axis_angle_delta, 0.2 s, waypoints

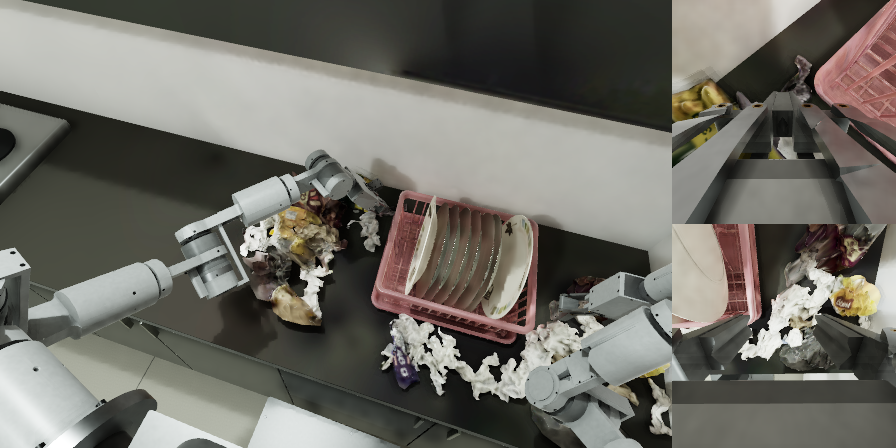R 446 -372 212, 16 0 -99, 1 -100 0, 67. L 722 95 29, 42 -38 -82, -68 -73 0, 0. Camera 15 -10 981, 53 18 -83, 33 -94 0

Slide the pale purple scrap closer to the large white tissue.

right position: 0.1 0.0 0.2; rotation: -0.23 -0.79 -0.57 0.2; gripper: 6.8
left position: -0.8 0.5 0.4; rotation: -0.88 -0.01 -0.47 0.7
